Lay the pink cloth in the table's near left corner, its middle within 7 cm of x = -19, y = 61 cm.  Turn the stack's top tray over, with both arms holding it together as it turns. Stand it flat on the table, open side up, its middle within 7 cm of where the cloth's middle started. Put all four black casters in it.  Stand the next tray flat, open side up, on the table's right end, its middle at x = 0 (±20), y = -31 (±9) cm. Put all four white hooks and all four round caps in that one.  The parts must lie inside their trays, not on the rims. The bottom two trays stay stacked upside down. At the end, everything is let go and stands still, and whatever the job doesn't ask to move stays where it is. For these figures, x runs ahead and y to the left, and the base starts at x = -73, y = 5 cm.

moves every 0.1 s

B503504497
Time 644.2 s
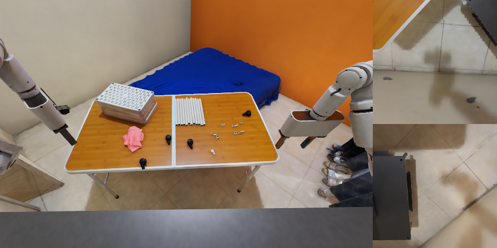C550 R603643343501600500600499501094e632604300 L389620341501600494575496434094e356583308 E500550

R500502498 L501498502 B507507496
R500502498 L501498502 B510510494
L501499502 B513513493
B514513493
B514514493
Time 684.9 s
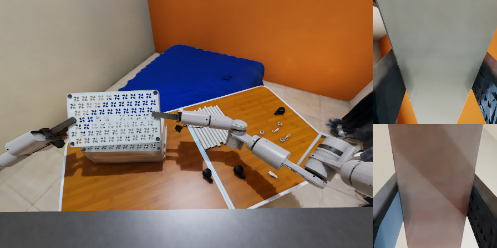C551 R470610352401488507505423436034e593614295 L402611347586471541496577564034e346618250 E500550

R505496498510499501490 L506496494510499500490
R508494497516499501490 L509495492516499501490
R506496498511499500490 L507497495511500500490e513510505
R506496499511499501490 L507496495511499501490e513509505
R508494497516498501490 L509494492516498501490
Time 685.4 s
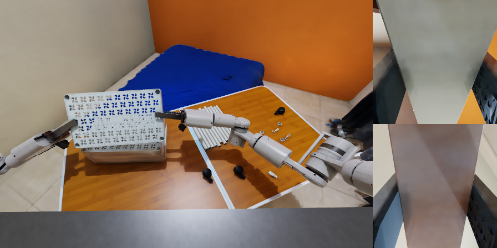C551 R473608350401486501508441420034e593613296 L406608343586463535493559580034e352622252 E500550

R506496498511499501490 L506496495510499500490
R506496498511499501490 L506496495510500501490
R508494496516499501490 L509495492516499502490
R505495498510499501490 L507497495511499501490
R506496498511499501490 L507497495511499500490
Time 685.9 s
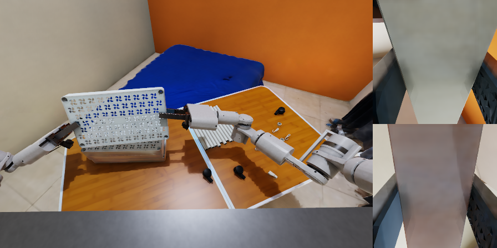C551 R476605349401484496511460409034e594612297 L409606340586457528490540591034e357624255 E500550

R509495497517499502490 L509496492516499501490
R506497498510499501490 L506497495510500501490
R505499498510499501490 L506499495511500501490
R508499496516498502490 L509501491516499502490
R510499496518498502490 L511500491518499502490
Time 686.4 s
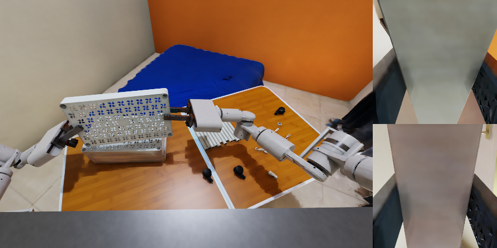C551 R480604347402483488514487402034e594610299 L413605337587454518487513598034e361625260 E500550

R510499496518498502490 L511501491518499502490
R509499496518498503490 L511501491518499503490
R509499496518498503490 L511501491518499503490
R510500496518499503490 L511501491518499503490
R510500496518499503490 L511501491518499503490
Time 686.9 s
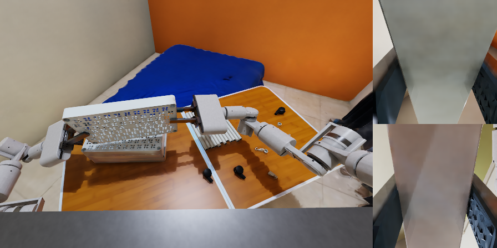C551 R486604344404483479517522404034e593606301 L419606332589455505484478596034e365625267 E500550

R509500496519498503490 L511501491518499503490
R509499496519498503490 L511501491518499503490
R510499496518499503490 L511501491518499503490
R510500496518499503490 L511501492518499503490
R510500496518498503490 L511502492518499504490
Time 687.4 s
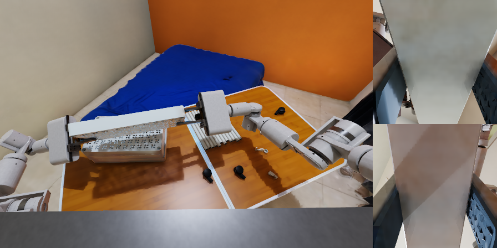C551 R491604341405487470518555418034e593603304 L425606328592461493483445582034e368624271 E500550

R509500497519498504490 L511502492518499504490
R509500496518498504490 L510502491518499504490
R509499496518498504490 L510502491518499504490
R510499496518499504490 L511502492518499504490
R510499496517499504490 L511502492517499505490
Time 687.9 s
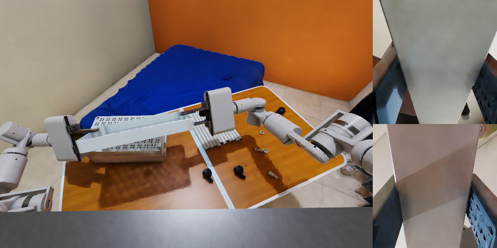C551 R497605339407491463515581443034e593599307 L431606324595472483486419557034e371624273 E500550

R506500498510499503490 L506501495510499503490
R505498499509499502490 L505500496509499502490
R506497498512499503490 L508499495513499503490
R506497498511499503490 L507498496511499503490
R503495499513499503490 L504496497513499504490
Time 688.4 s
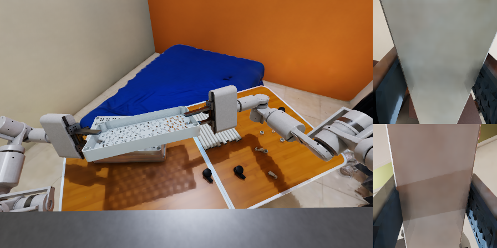C551 R500604338408495460512592461034e595597308 L434605321596481480490408539034e372625273 E500550

R501492499517500504490 L502494498517500504490
R501488499518500505490 L501490500518500505490
R501486500518500505490 L500487501518500505490
R500484500518500505490 L500486501518500505490
R500483500518500505490 L500485501518500505490
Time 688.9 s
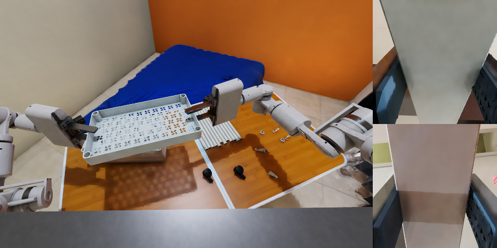C551 R500598337409501459503600494034e599595309 L434599321597497477499400506034e370621277 E500550

R500489500510500503490 L500491501510500503490
R500496500 L500498500
hold
hold
hold
R499499500500500500540
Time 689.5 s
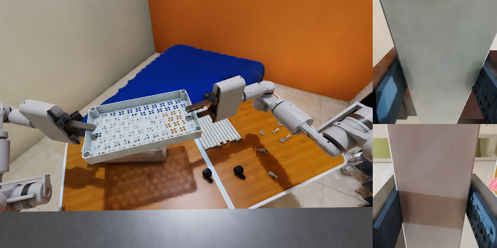C551 R500596338409501459502600500037e600595309 L434597321597500477500400500034e370620279 E500550

R499499500500500500540
R500500500500500500534
R500501500500500500521
R500500500500500500508
hold
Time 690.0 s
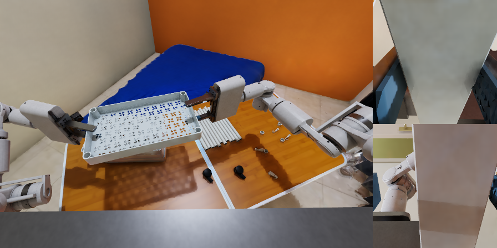C551 R500595337409501459501600500073e601594309 L434598321597501476501400501034e370620279 E500550

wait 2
R501502501503502492500
R502504502507503485500
R503504503509503483500
R503504503508503483500
R503504503508504483500
